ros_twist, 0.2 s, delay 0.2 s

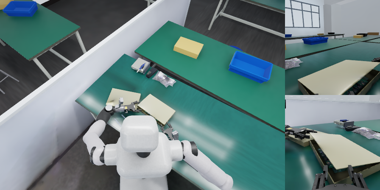R 282 -195 65, 93 37 -8, 37 -93 0, 46. L 464 6 68, 13 -99 -8, -99 -13 1, 70. Camera -154 14 1256, 53 -3 -85, -5 -100 0

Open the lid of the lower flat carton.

right_twist: {linear: {x: 0.013, y: -0.009, z: 0.058}, angular: {x: 0.18, y: 0.21, z: 0.01}}
right_gripper: {position: 0.045}
left_twist: {linear: {x: 0.011, y: -0.010, z: 0.062}, angular: {x: 0.20, y: 0.22, z: 0.00}}
left_gripper: {position: 0.070}
